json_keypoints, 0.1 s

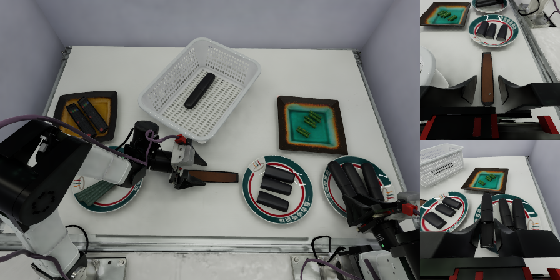R 169 -375 69, 97 16 -18, 15 -98 -10, 32. L 254 17 38, -7 -96 -27, -100 8 0, 54. Camera 1 5 707, 47 -1 -88, -2 -100 1
{"right": {"points": [52.9, -394.8, 90.0, 165.5, -349.6, 71.1, 173.2, -400.4, 65.9]}, "left": {"points": [263.2, 131.7, 70.4, 217.4, 19.5, 37.6, 291.1, 13.7, 37.9]}}

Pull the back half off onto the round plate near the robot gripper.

{"right": {"points": [54.3, -405.4, 76.7, 168.1, -368.2, 55.5, 174.1, -407.6, 55.9]}, "left": {"points": [263.8, 130.7, 55.6, 218.7, 18.0, 22.7, 293.4, 13.0, 22.7]}}
